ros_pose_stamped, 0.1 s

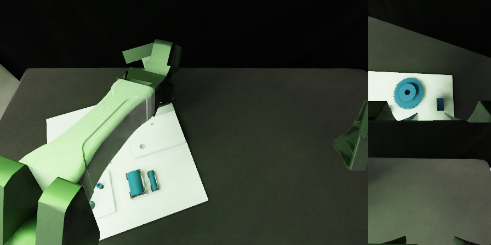R 336 -253 232, 73 -1 -68, -1 -100 1, 74. L 546 129 57, 63 26 -73, 38 -92 0, 39. Camera 201 32 567, 47 3 -88, 1 -100 -2
right_pose: {position: {x: 0.3356, y: -0.2525, z: 0.2320}, orientation: {x: 0.916, y: -0.002, z: 0.401, w: 0.004}}
right_gripper: {position: 0.0740}
left_pose: {position: {x: 0.5460, y: 0.1287, z: 0.0567}, orientation: {x: -0.913, y: -0.181, z: -0.359, w: 0.073}}
left_gripper: {position: 0.0394}

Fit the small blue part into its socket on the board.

right_pose: {position: {x: 0.3355, y: -0.2525, z: 0.2318}, orientation: {x: 0.916, y: -0.002, z: 0.400, w: 0.004}}
left_pose: {position: {x: 0.5531, y: 0.1204, z: 0.0608}, orientation: {x: -0.911, y: -0.185, z: -0.361, w: 0.075}}
left_gripper: {position: 0.0392}
